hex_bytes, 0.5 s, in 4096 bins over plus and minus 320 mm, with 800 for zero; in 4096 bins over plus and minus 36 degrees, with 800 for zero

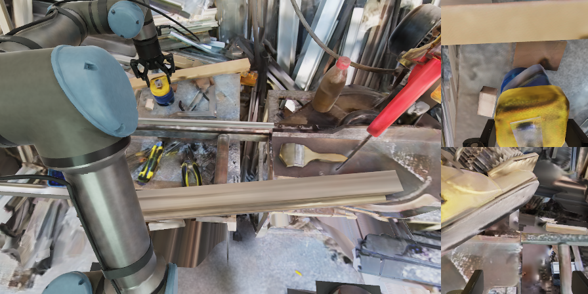R 698 339 259, 2 88 47, 100 0 -5, 87. L -246 658 611, 3 98 -20, 99 0 17, 69. Camera 752, -4 88 47, 100 4 0

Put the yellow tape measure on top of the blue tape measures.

800800800800800800005802803801800800800000
